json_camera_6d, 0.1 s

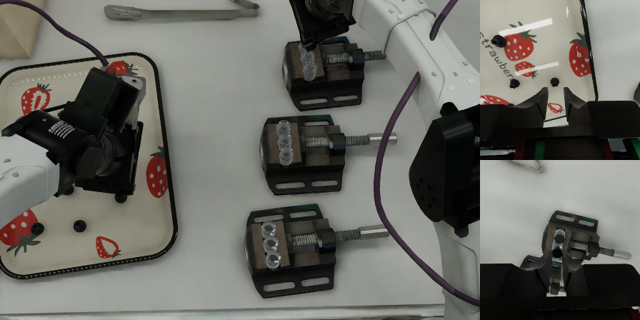R 108 -192 887, -18 -6 98, 93 -33 15, 17. L -179 32 845, 5 4 100, 99 13 -6, 25. Camera 857, 2 -37 -93
{"right": {"position": [0.108, -0.192, 0.887], "rotation": [-0.312, -0.943, -0.111, 0.933, -0.326, 0.150], "gripper": 0.017}, "left": {"position": [-0.179, 0.032, 0.845], "rotation": [0.128, -0.991, 0.031, 0.991, 0.126, -0.055], "gripper": 0.025}}

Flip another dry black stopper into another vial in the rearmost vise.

{"right": {"position": [0.108, -0.192, 0.887], "rotation": [-0.312, -0.943, -0.111, 0.933, -0.326, 0.150], "gripper": 0.000}, "left": {"position": [-0.179, 0.032, 0.848], "rotation": [0.127, -0.991, 0.033, 0.991, 0.126, -0.055], "gripper": 0.025}}
